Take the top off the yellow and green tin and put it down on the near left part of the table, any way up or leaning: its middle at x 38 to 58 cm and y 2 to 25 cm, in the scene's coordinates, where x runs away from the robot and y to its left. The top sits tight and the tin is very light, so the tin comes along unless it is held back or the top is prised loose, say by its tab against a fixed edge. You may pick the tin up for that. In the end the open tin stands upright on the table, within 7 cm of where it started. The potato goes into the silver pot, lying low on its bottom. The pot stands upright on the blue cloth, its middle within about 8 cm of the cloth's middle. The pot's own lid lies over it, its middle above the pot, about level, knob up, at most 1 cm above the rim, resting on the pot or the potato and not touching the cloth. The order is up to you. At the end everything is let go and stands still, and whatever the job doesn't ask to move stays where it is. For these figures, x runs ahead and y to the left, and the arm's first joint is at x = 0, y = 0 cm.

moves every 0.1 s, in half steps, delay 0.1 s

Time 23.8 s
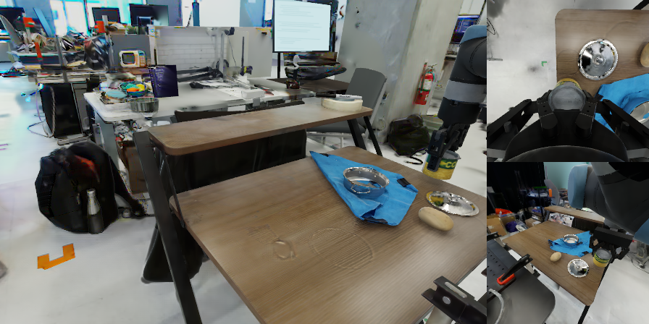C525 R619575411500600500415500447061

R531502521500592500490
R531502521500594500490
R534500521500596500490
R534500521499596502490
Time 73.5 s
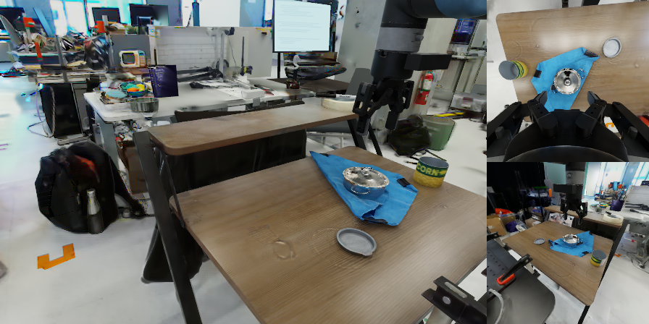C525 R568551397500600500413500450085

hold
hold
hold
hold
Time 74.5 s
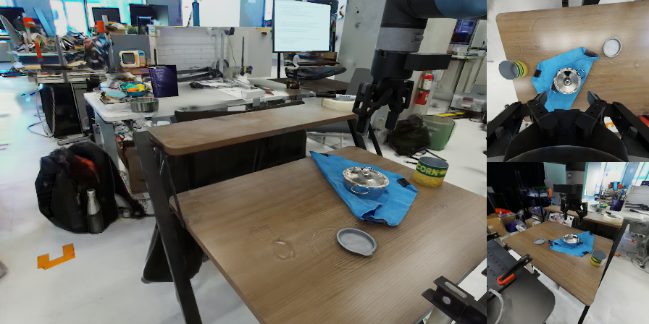C525 R568551397500600500413500450085

done
